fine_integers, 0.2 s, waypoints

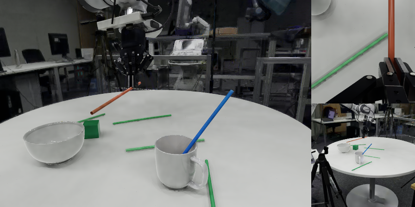R 592 -113 189, -37 -17 -92, -8 99 -15, 7. Camera 64 -453 307, 86 43 -28, 44 -90 -3
59204,-11337,18881,701,-27510,2255,685

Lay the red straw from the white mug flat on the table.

60245,-7434,11391,3439,-26533,895,19
